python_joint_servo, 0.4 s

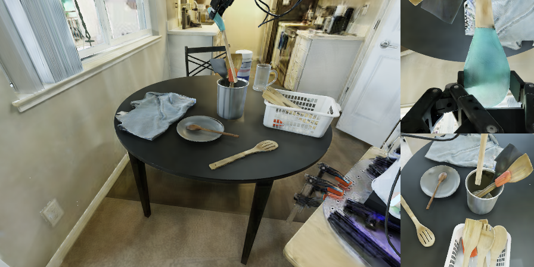R joints 19 6 -16 -106 9 147 -19, 729 57 425, 56 9 -82, -28 95 -9, 57. Camera 72 645 462, 65 -51 -56, -61 -79 1
arm.servo_j([0.332, 0.108, -0.277, -1.844, 0.161, 2.560, -0.337])
arm.gripper.move(0.057)

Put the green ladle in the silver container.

arm.servo_j([0.336, 0.214, -0.274, -1.853, 0.151, 2.608, -0.331])
arm.gripper.move(0.016)
